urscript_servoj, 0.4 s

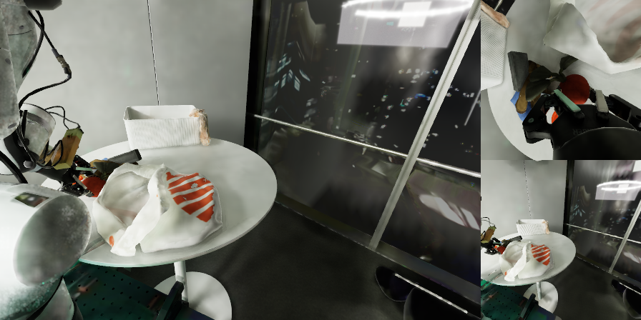R joints 18 13 38 -139 -73 134 -3, 355 352 34, 57 -19 -80, -75 -54 -40, 66. Camera -60 -342 488, 84 32 -44, 38 -92 6
servoj([0.3123, 0.2297, 0.6685, -2.4339, -1.2787, 2.3451, -0.0554])
rq_move(63)

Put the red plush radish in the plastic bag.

servoj([0.2537, 0.1776, 0.6265, -2.4695, -1.5153, 2.5162, 0.1228])
rq_move(180)
